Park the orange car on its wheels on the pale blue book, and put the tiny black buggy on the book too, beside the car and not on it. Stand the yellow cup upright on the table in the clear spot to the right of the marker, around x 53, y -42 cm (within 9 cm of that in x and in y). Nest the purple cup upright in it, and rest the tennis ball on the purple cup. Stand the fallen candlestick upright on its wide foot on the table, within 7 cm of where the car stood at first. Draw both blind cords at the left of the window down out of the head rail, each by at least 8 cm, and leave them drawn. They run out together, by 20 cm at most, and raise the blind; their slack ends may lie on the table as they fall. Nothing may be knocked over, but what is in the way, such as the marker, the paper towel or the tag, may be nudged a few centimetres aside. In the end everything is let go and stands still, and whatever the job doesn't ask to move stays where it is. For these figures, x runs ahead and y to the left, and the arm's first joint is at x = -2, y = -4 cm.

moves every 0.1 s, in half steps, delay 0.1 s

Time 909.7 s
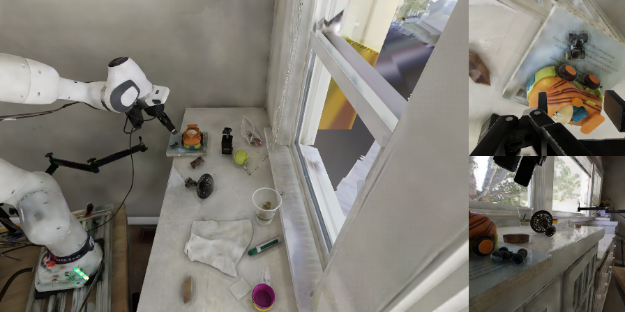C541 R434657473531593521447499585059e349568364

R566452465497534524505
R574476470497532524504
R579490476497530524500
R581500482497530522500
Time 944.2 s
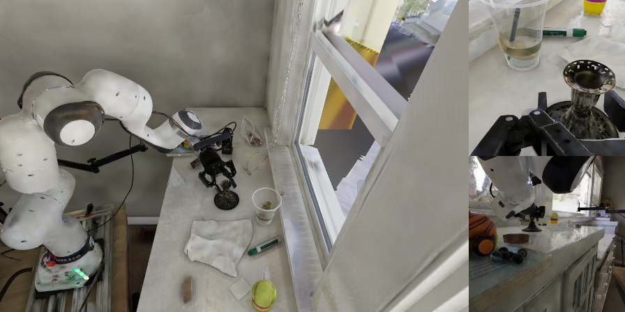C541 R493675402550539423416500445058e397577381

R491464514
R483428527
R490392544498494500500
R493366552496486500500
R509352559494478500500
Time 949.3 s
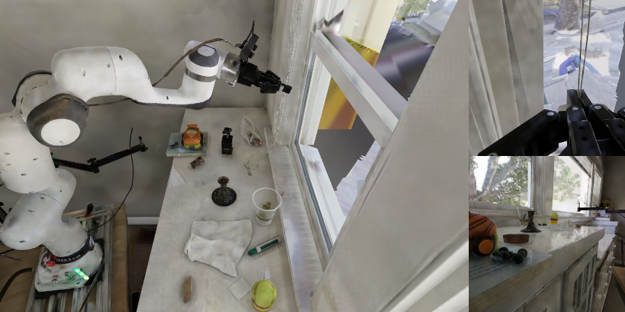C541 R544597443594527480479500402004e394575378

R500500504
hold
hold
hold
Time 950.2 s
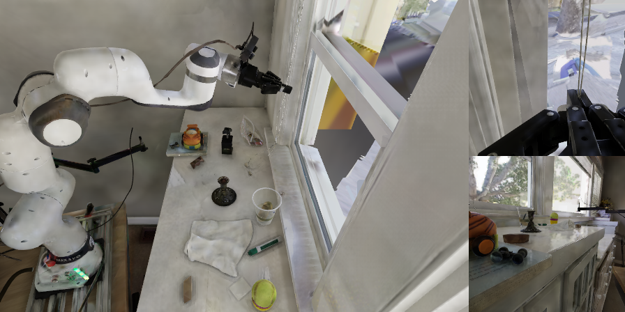C541 R545598444595525481480500402004e395576378

R492610498
R490602495
R488606495
R488608493
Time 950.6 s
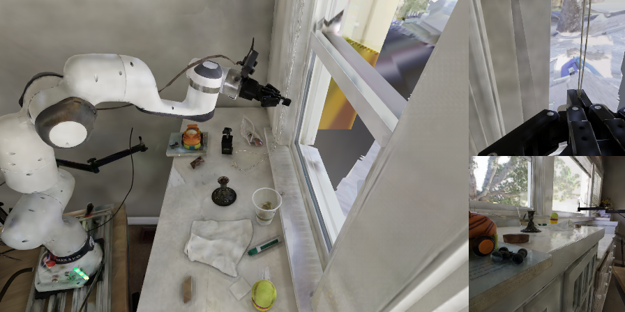C541 R545611444595525481480499402004e397577379

R488594493
R488586493
R486578491
R486566491
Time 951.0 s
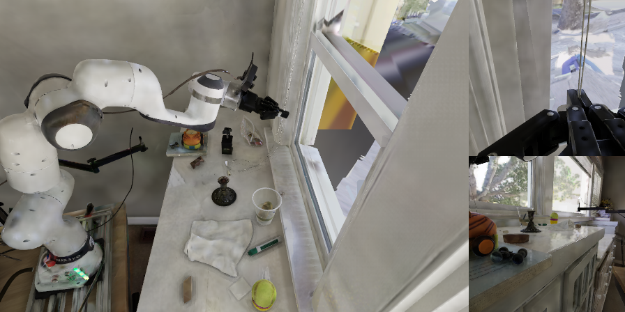C541 R546622444595526482481500402004e399578379

R486560491
R486548491
R487536489
R487526489
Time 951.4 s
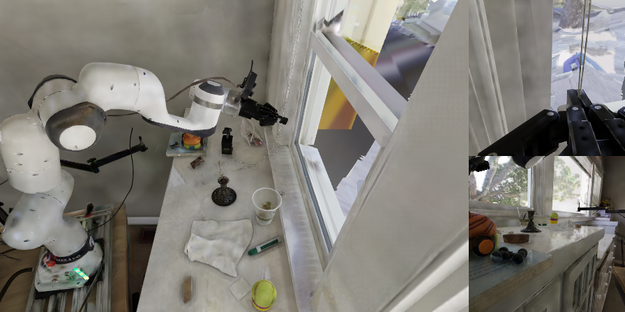C541 R545629445595526482482500402004e401579380

R489520487
R489518487500504500540
R489518487500506500540
R489518487500506500540
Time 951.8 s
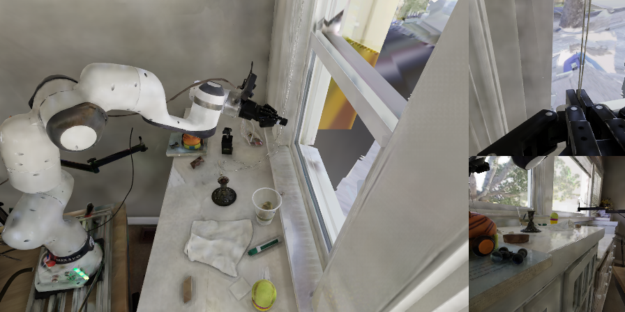C541 R545630445595526482482500402010e401579380

R489510487500506498535
R491502488500504498526
R493496490500504498517
R492494492500502498508
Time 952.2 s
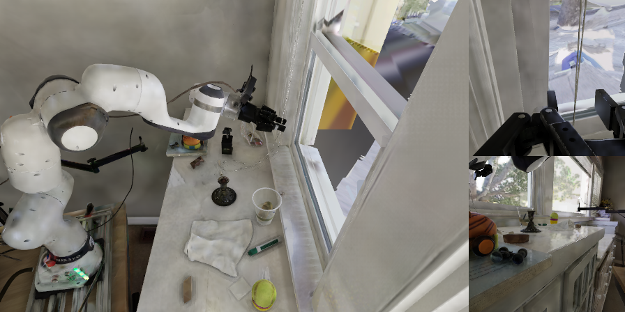C541 R545633444594527481480500402046e401580380

R494492494
R494492496
R494492498
R496494498
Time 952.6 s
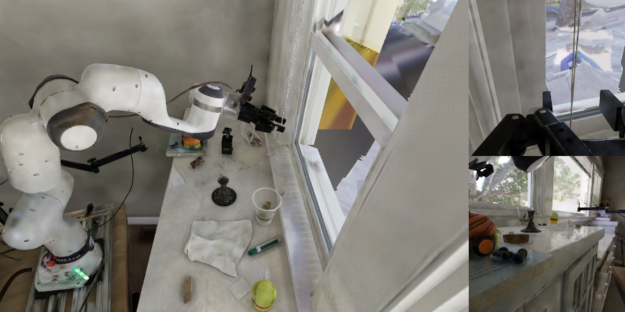C541 R544632444594526480480500402050e401579380

R496498498
hold
hold
R474482505
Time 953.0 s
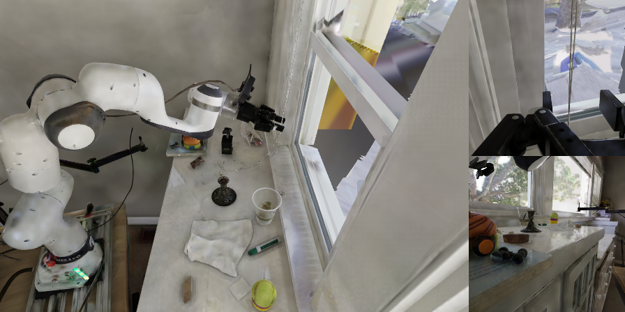C541 R544631443595526480480500402050e400579380

R445460511
R419442518
R399430521
R419450514
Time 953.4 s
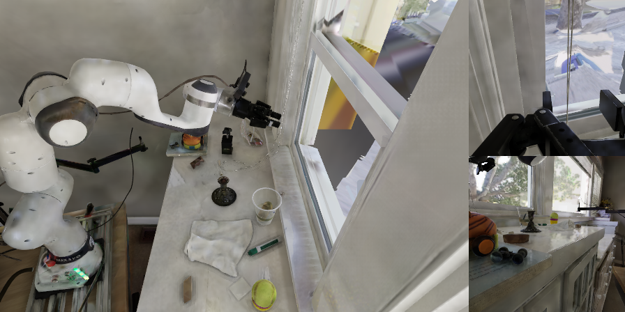C541 R538626445595525481480501402050e395576380

R446472503
R474494497496502506500
R492508496496502506500
R500512498496502506500
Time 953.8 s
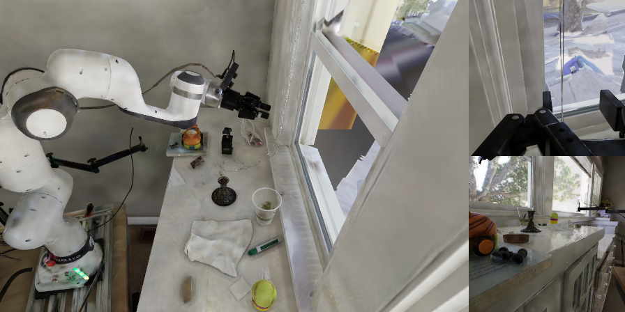C541 R530620446595524481480502402050e387573379

R502510500496500506500
R502506504498500506500
R504504504
R504500506
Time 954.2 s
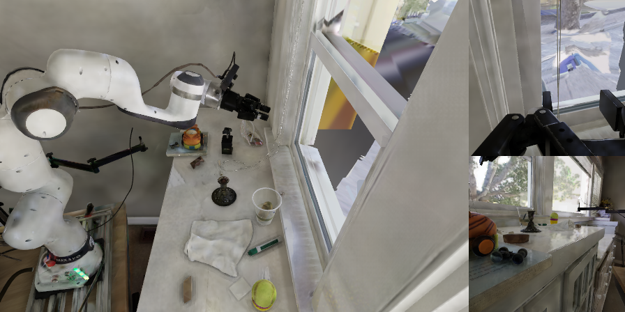C541 R529621446595526480479500402050e387573379

R506498506
R506496506
R506498504
R506500502
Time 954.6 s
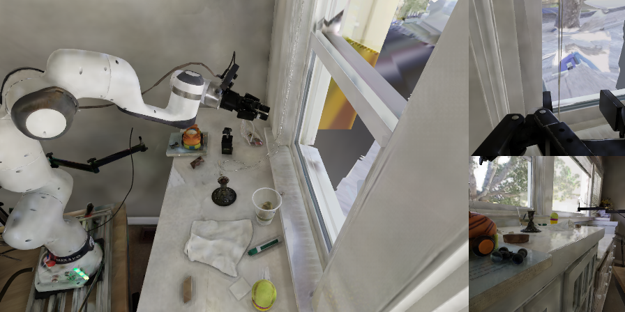C541 R529621446594526480479500402050e387573379

R506502502
R506504502
R504502502
hold
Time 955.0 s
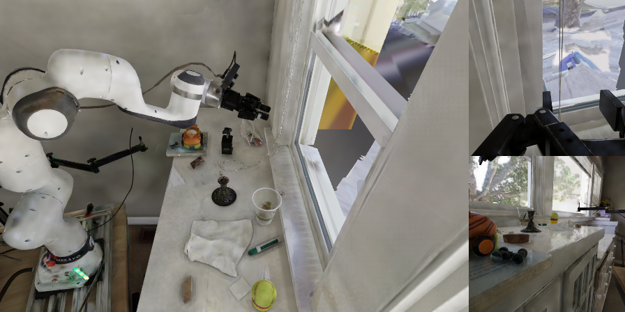C541 R530621446594526480479500402050e387573379

hold
hold
hold
hold
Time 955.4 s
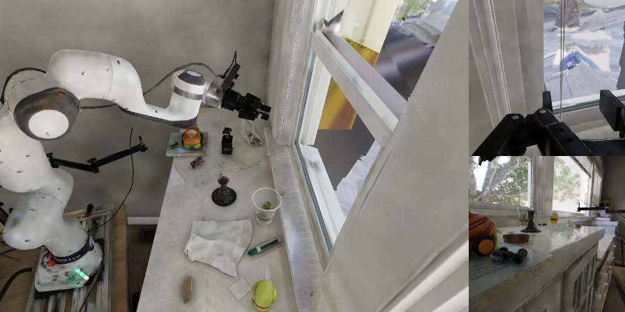C541 R530621446594527480479500402050e388573379

hold
hold
hold
hold
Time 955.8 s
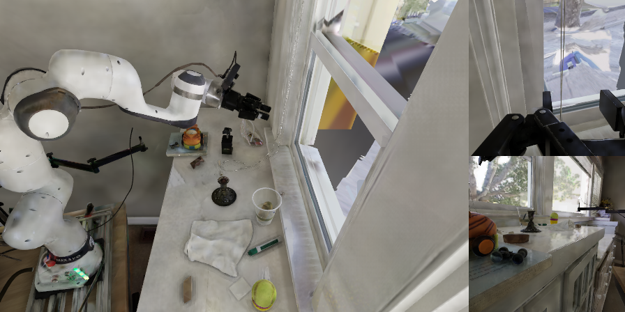C541 R530621446594527480479500402050e388573379

hold
hold
hold
hold
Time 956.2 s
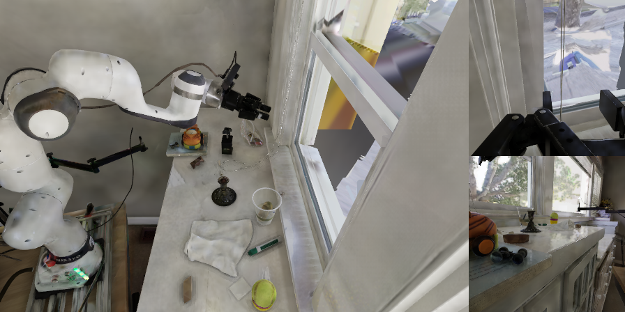C541 R530621446594527480479500402050e388573379

hold
hold
hold
hold
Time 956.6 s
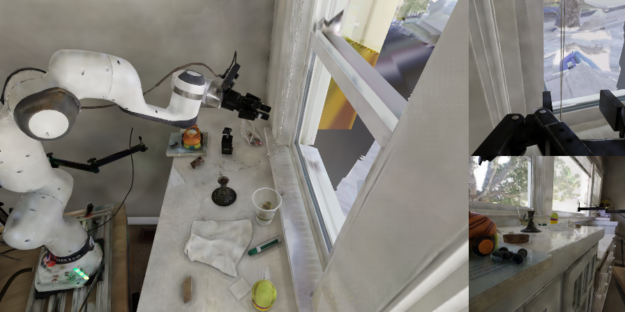C541 R530621446594527480479500402050e388573379

done
